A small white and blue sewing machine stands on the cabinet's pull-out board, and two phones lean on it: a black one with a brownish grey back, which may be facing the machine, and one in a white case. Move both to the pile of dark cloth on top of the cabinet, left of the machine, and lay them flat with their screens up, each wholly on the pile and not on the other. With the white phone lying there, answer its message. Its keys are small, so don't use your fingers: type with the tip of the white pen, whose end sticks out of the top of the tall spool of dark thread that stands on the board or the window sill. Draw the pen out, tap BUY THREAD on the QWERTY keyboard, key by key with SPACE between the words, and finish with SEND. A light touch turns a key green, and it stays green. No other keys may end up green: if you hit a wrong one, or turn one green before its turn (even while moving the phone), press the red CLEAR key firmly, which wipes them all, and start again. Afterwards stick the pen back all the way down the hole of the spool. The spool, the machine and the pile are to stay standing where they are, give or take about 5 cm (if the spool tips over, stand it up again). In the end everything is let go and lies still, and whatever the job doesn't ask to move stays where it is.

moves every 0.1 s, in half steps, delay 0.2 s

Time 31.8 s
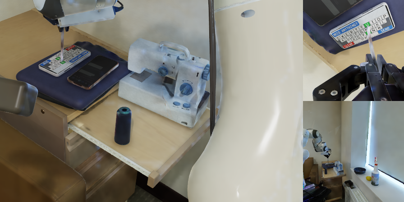C538 R456638497478589540411499454009e520529381

R507508511
R502512497
R492496502
R485486512
R469486530
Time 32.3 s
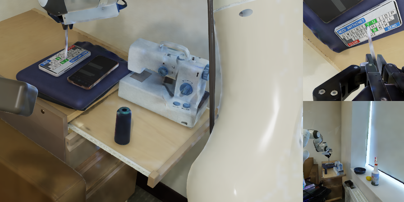C538 R459638501478589540411499454009e520531383

R459486543
R467498534
R479502522
R495506504
R502510497
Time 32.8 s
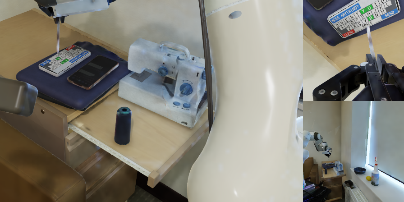C538 R452637507478589540411499454009e518536386

R504496500
R506488506
R525486501
R541486495
R539494486
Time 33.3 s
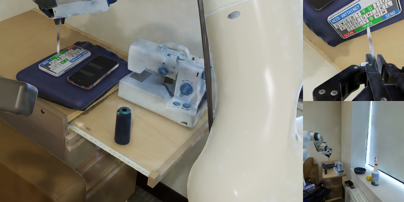C538 R453637507478589540411499454009e518536386

R526498485
R509506489
R506510490
R496496500
R488486504
